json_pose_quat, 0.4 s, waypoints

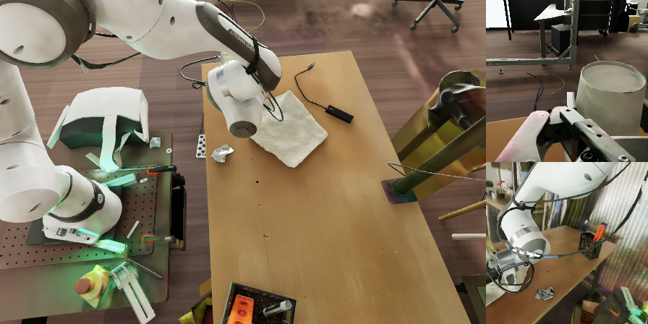R 511 432 116, 17 96 -21, 99 -17 2, 59. Camera 432 -267 724, 3 47 -88, 100 -6 0
{"arm": {"position": [0.511, 0.432, 0.116], "rotation": [0.400, -0.591, -0.505, -0.485], "gripper": 0.059}}

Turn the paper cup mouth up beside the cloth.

{"arm": {"position": [0.501, 0.428, 0.128], "rotation": [0.402, -0.598, -0.507, -0.472]}}
